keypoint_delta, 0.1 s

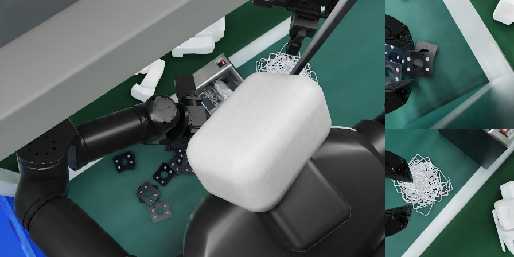R 257 985 462, 0 100 1, 23 0 97, 40. L -26 1112 206, -9 99 -7, 99 10 10, 51. Camera 1128, 0 97 23, 100 0 0

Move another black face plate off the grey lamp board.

R500500500499500496501500505 L499501499483498499518502503
